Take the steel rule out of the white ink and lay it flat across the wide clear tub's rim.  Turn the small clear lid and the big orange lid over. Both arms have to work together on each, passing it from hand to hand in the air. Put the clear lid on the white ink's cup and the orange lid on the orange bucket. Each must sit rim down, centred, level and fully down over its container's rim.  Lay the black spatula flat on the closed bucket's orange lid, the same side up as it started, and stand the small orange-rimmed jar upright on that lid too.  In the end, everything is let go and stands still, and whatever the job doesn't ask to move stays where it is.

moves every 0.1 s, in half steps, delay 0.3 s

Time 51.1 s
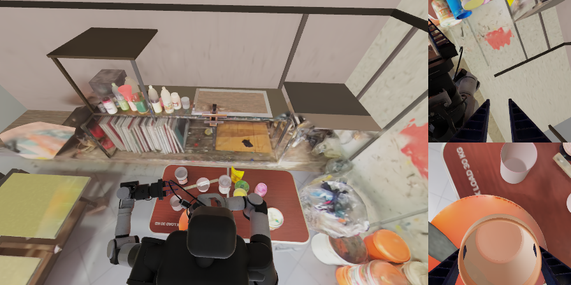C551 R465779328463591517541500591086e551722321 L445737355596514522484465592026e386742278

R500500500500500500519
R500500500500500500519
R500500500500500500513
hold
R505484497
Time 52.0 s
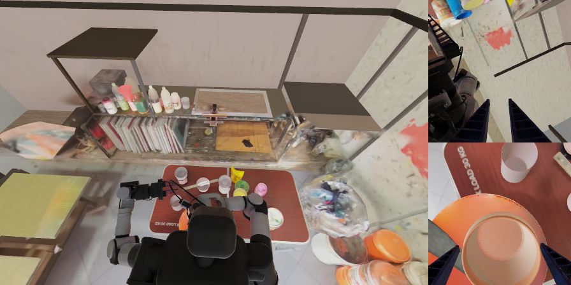C551 R466777327463591516541500591102e552721321 L445737355596514522484465592026e386742278

R550446503e549452508
R583458516e587452495
R607464530
R621470531
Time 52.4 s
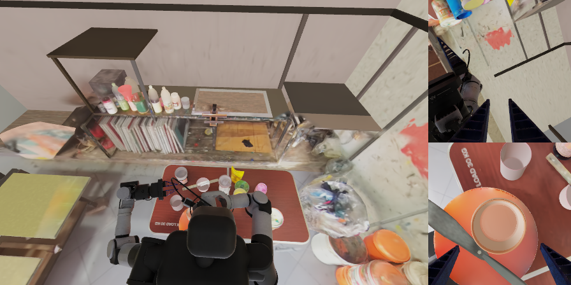C551 R474765326463592516541501591102e560715322 L445737355596514522484465592026e386742278

R621470529
R604472524
R586474518
R556482512
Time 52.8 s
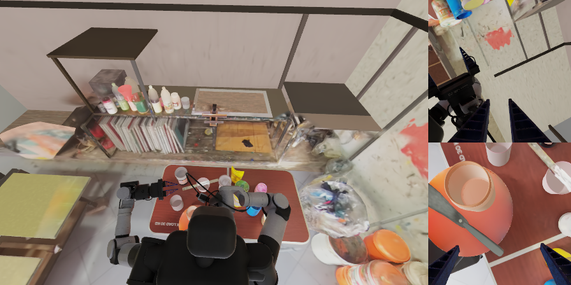C551 R498758332463591516540500592102e580708316 L445737355596514522484465592026e386742278

R535488509
R515496503
R506498501
hold
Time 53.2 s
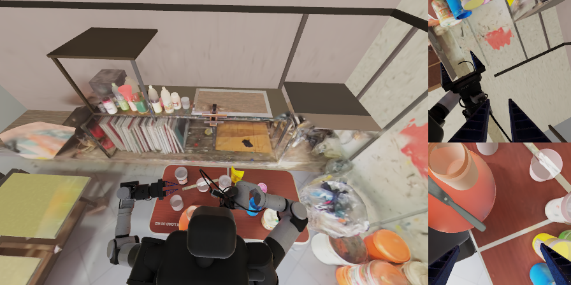C551 R511755334463591517540500591102e593704308 L445737355596514522484465592026e386742278

hold
hold
hold
hold
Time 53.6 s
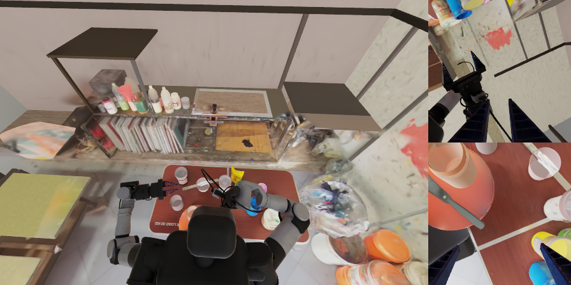C551 R512755335463591517541500591102e594704307 L445737355596514522484465592026e386742278

hold
hold
hold
hold
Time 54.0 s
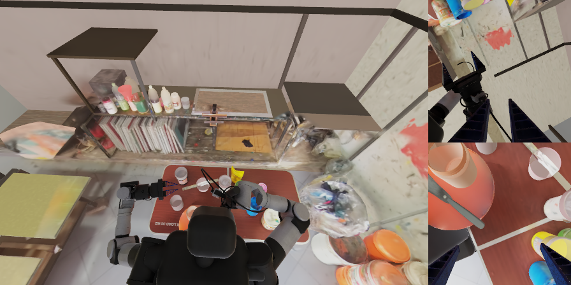C551 R512754335463591517541500591102e594704306 L445737355596514522484465592026e386742278

hold
hold
hold
hold
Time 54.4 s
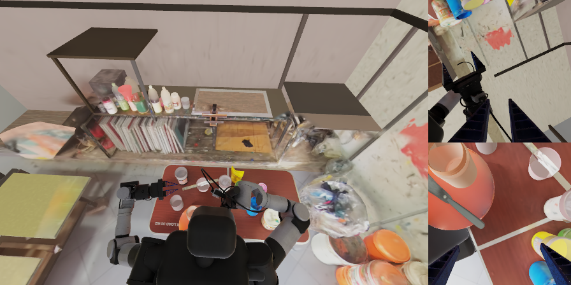C551 R512754334463591517541500591102e594704306 L445737355596514522484465592026e386742278

hold
hold
hold
hold
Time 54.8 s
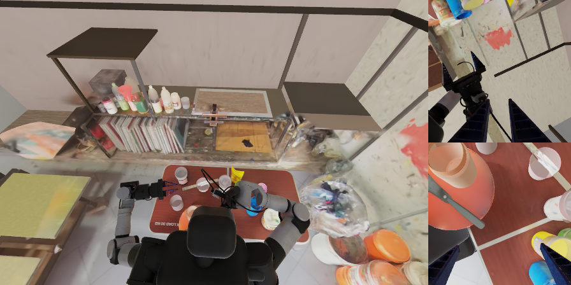C551 R512754334463591517541500591102e594704306 L445737355596514522484465592026e386742278

done
